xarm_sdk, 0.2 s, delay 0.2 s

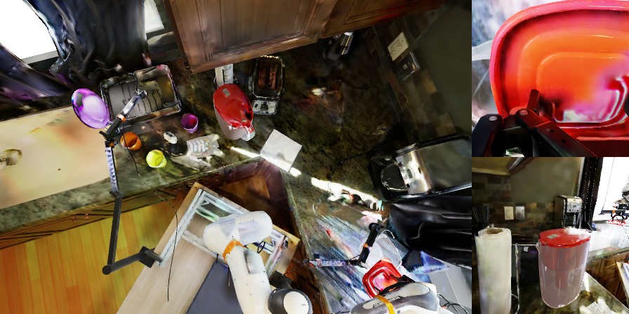R 114 -607 146, 12 25 -96, -90 43 0, 79. Camera 37 39 1354, 18 10 -98, 50 -86 1
arm.set_servo_cartesian([113.6, -606.6, 145.9, -180.0, 16.4, -115.6])
arm.set_gripper_position(763)

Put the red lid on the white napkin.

arm.set_servo_cartesian([55.7, -618.8, 154.0, -180.0, 17.3, -114.9])
arm.set_gripper_position(657)
